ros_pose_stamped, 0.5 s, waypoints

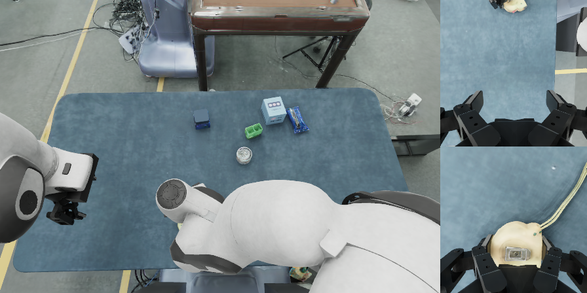R 312 137 22, 0 0 -100, -87 -49 0, 61. L 317 354 296, -5 1 -100, -100 2 5, 85. Camera 193 28 871, 41 0 -91, 1 -100 0
right_pose: {position: {x: 0.3121, y: 0.1368, z: 0.0223}, orientation: {x: -0.864, y: 0.504, z: 0.002, w: 0.000}}
right_gripper: {position: 0.0607}
left_pose: {position: {x: 0.3173, y: 0.3538, z: 0.2964}, orientation: {x: 0.701, y: -0.713, z: -0.019, w: 0.014}}
left_gripper: {position: 0.0849}

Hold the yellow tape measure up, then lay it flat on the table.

right_pose: {position: {x: 0.3122, y: 0.1367, z: 0.0980}, orientation: {x: -0.864, y: 0.504, z: 0.003, w: 0.000}}
right_gripper: {position: 0.0207}
